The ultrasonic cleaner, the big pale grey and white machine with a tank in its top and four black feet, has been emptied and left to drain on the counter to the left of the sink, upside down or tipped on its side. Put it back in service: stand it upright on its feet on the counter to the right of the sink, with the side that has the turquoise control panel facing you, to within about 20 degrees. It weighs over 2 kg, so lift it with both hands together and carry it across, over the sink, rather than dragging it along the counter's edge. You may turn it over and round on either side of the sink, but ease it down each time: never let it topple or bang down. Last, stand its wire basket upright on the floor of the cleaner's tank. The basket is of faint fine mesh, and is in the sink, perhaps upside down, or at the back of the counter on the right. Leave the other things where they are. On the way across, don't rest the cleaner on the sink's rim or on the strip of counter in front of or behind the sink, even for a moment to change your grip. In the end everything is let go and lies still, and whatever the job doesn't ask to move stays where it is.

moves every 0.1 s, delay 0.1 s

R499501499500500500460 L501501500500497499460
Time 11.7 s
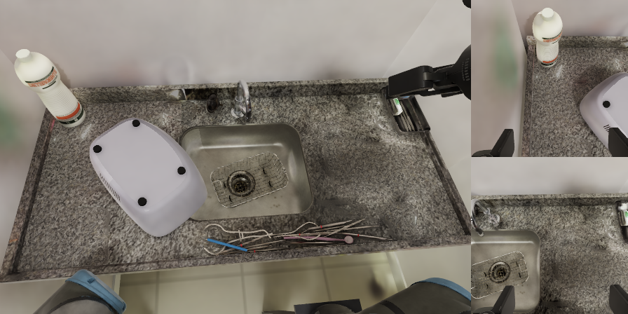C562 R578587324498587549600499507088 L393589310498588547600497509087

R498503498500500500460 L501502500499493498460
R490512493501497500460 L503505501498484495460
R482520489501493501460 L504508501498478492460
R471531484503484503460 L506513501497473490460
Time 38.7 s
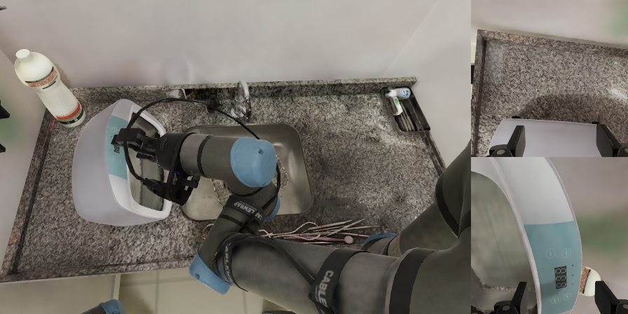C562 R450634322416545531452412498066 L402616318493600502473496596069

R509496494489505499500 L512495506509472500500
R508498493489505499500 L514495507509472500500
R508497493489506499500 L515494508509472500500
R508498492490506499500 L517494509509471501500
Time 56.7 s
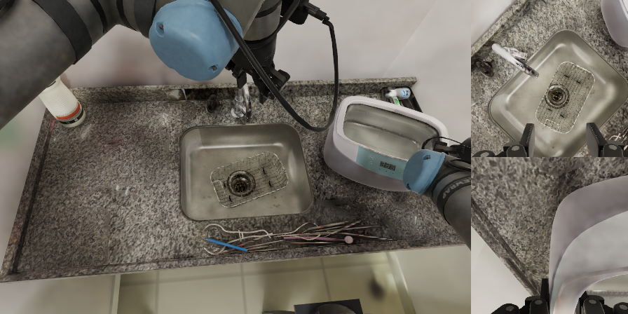C562 R641655332512591539405500530025 L514610341512598514576500435052

R504500525501485500490 L433488482500497500500
R502500527501485500490 L433488482500497500500
R501499527501484500490 L433489483500497500500
R499500525500485500490 L433490483501497500500
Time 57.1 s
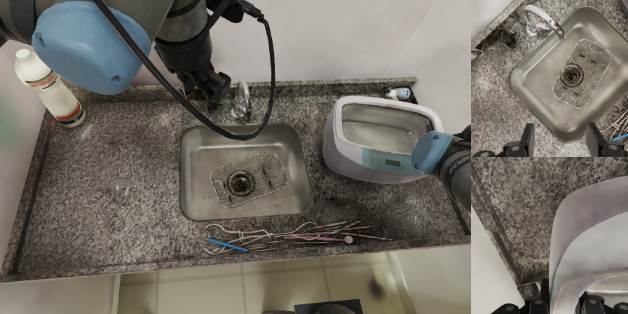C562 R643655343504591542400500509025 L486605333511598515579500438052

R499501523500485500490 L433491484500497500500
R498502519500488500490 L433491484500497500500
R498502515500491500490 L432492485500497500500
R498501508500495500490 L438494487501497500500
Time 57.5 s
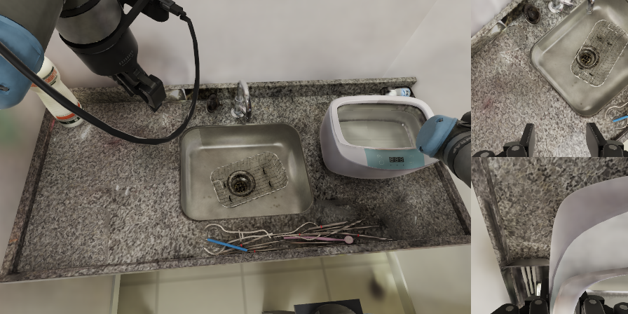C562 R642656350497591542400500494025 L464602328511598515581500441052

R499501505 L444496490500497500500
L461498494
L474499497
L489500499
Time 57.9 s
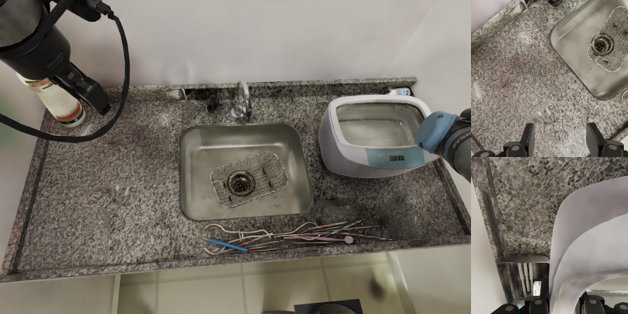C562 R642656352496591542400500491025 L445601325510598516583500444052

L495500499
hold
hold
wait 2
R500500500500500500528
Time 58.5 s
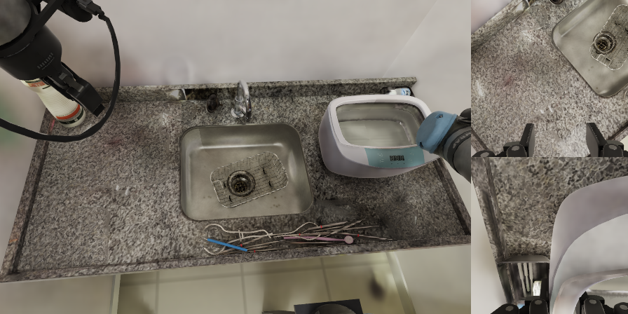C562 R642656352496591542400500491025 L444601325510598516583500444052

R500500500500500500528
R500500500500500500528
R500501499500500500518
R500501499500500500505
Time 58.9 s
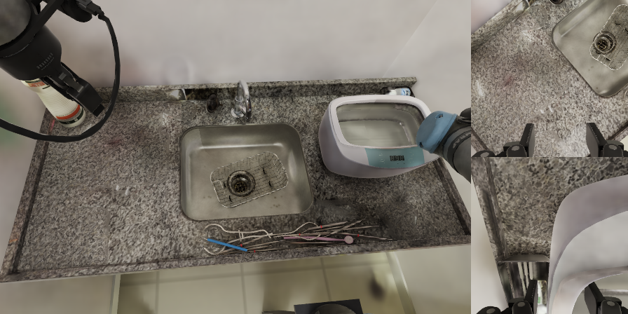C562 R642656352496591542400500491050 L444601325510598516583500444052

hold
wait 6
R500492498
R500483496
R497465489501496499500
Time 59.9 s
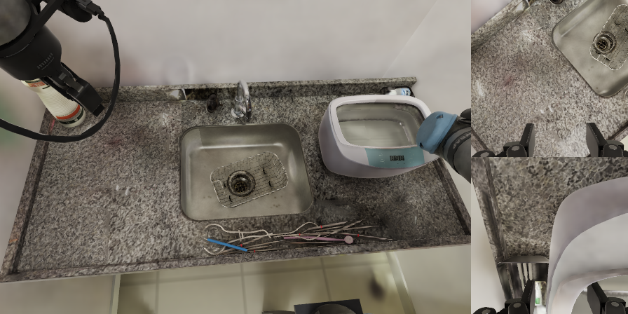C562 R642655351496591542400500491053 L444601325510598516583500444052

R494454484502492498500
R480461473503482496500
R469477467504476494500
R454492460504472492520
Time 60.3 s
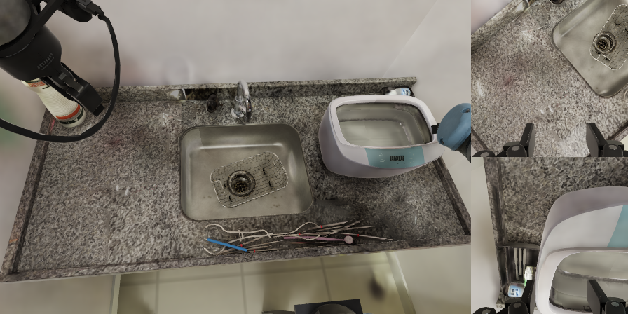C562 R637642344493590543403504476053 L444601325510598516583500444052

R447495458503473491520
R441499459502475491518
R441501461501477492500
R439504464500479492500
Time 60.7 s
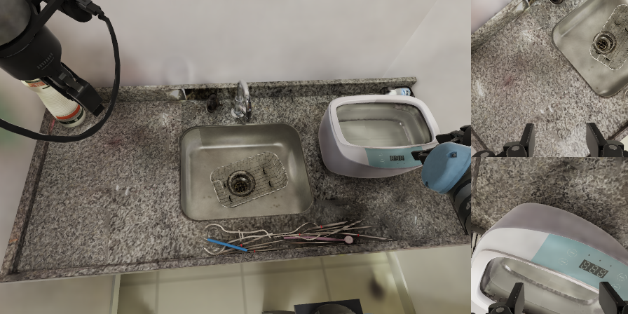C562 R618641328488590543417515446072 L444601325510598516583500444052

R437505466500479492500
R435507470499479492500
R435508473499480492500
R433510478498481492500
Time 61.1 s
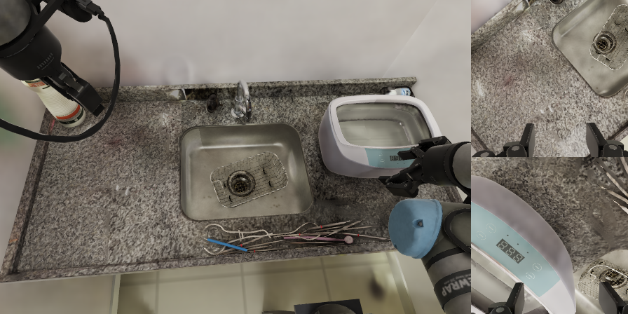C562 R594643316486591538437522426072 L444601325510598516583500444052

R432511481498481492500
R431513486497480492500
R431514488497480492500
R431516493496480492500
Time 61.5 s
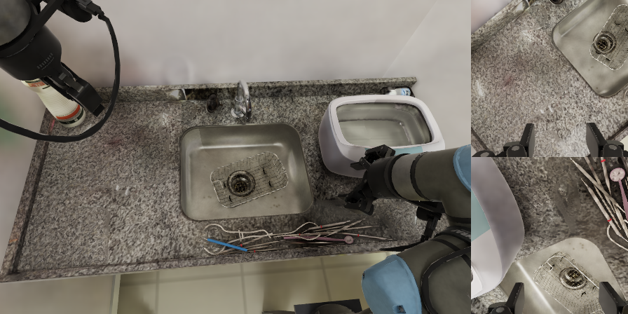C562 R569647309487594532460524412072 L444601325510598516583500444052

R431517497496480492500
R432520503495479492500
R432520507495479492500
R434523512493478492500
